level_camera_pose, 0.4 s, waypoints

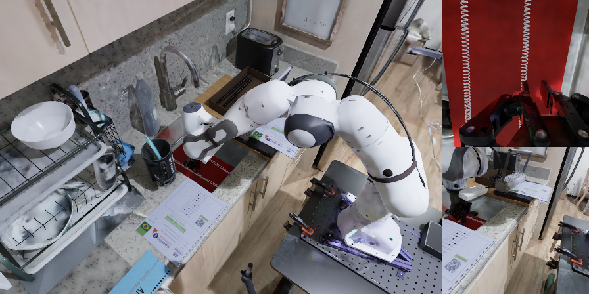R -111 1008 718, -2 100 -7, -55 -7 -84, 23. Camera 1074, 0 77 64, 100 0 0
R472752429498600493445493416023

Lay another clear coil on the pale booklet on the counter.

R472765432495600492444491417023
